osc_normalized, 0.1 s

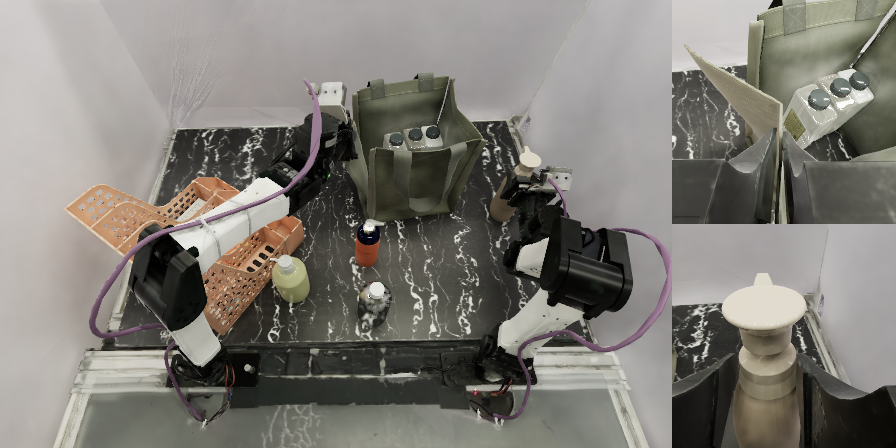R 419 -430 158, 98 -14 16, -15 -99 2, 46. L 444 -11 282, 92 -36 -18, -31 -92 23, 3. Camera -125 10 846, 51 2 -86, 0 -100 -2

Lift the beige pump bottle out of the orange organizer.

[0.000, -0.001, -0.011, 0.010, 0.007, 0.001, -0.69, 0.000, 0.000, 0.000, 0.000, 0.000, 0.000, 1.00]
